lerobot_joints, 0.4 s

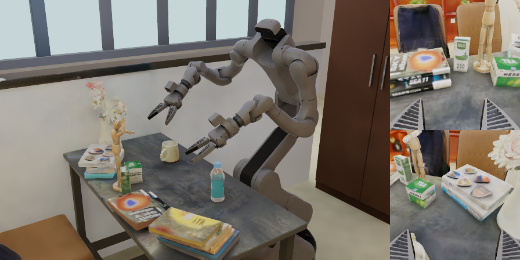R joints -81 -45 31 -144 70 -59 -16, 492 -281 190, 79 20 -58, 25 -97 0, 119. L joints 62 6 7 -144 -3 72 -4, 558 139 158, 84 -18 -51, -22 -98 -1, 82. Camera 1450 1490 868, -52 -78 -34, -83 56 0
{"right_j1.pos": -81.1, "right_j2.pos": -44.8, "right_j3.pos": 31.3, "right_j4.pos": -144.4, "right_j5.pos": 70.0, "right_j6.pos": -59.4, "right_j7.pos": -16.2, "right_grip.pos": 99, "left_j1.pos": 61.8, "left_j2.pos": 6.2, "left_j3.pos": 6.8, "left_j4.pos": -143.9, "left_j5.pos": -2.6, "left_j6.pos": 72.0, "left_j7.pos": -3.6, "left_grip.pos": 68}

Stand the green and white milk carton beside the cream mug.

{"right_j1.pos": -77.4, "right_j2.pos": -51.3, "right_j3.pos": 32.0, "right_j4.pos": -135.5, "right_j5.pos": 70.1, "right_j6.pos": -57.4, "right_j7.pos": -9.7, "right_grip.pos": 100, "left_j1.pos": 51.8, "left_j2.pos": 6.7, "left_j3.pos": 8.3, "left_j4.pos": -133.9, "left_j5.pos": -5.6, "left_j6.pos": 72.9, "left_j7.pos": -3.2, "left_grip.pos": 69}
